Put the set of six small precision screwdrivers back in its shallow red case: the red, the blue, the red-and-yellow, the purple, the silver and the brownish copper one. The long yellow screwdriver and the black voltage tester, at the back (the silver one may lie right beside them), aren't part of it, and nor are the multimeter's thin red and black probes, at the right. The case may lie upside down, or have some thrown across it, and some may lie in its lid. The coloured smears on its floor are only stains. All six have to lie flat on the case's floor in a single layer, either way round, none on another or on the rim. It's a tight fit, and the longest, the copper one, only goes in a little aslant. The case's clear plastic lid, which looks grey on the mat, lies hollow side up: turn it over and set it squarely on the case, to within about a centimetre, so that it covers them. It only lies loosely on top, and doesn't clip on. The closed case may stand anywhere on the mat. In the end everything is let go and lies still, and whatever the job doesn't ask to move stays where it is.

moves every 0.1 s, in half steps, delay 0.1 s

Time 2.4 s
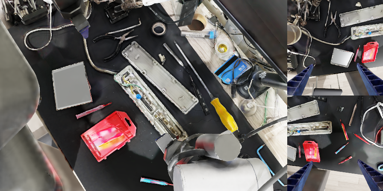C575 R521691260494598517558518420104e526632188 L461691347514598489556483419103e396642374

R487500498 L490500498498500504500
R489500500496502504500 L490502495497500506500
R486500500497500506500e510478505 L492500494497500506500e497468511
R490500501e508470500 L493500496e494456514
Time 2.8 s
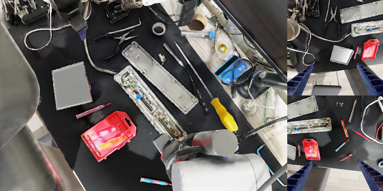C575 R519691260491598515557517420104e527630189 L459691345511598486556483419103e395637376

L496500501
hold
hold
hold
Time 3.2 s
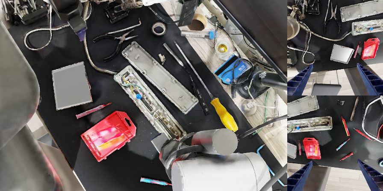C575 R518691260490598515557518420104e528627189 L458691345510599486556483419103e395633378

L505518476501502501485
L509536454503506503485
L508544441504510504491e547522497
L503526465503506503500e530494505
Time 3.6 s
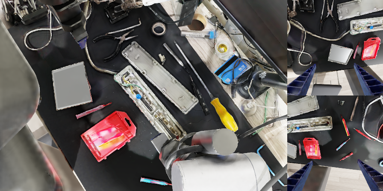C575 R518691260490598515557518420104e528627189 L460696339508599488555485418089e399636377

L503526465503506503483
L507538455506506503484
L509544439504510504491
L503526465503506503500e537502498
